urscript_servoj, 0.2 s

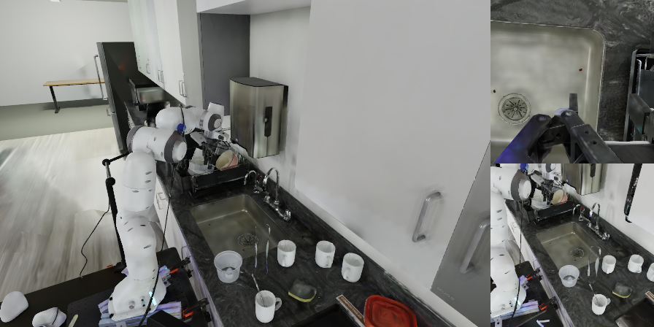R joints 6 13 38 -95 1 98 38, 427 407 418, -19 4 -98, -5 100 5, 50. Camera -8 -901 1054, 41 81 -42, 89 -46 0
servoj([0.1020, 0.2252, 0.6589, -1.6508, 0.0238, 1.7152, 0.6693])
rq_move(102)

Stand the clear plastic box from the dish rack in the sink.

servoj([0.2443, 0.4108, 0.6488, -1.4369, -0.1252, 1.6970, 0.8522])
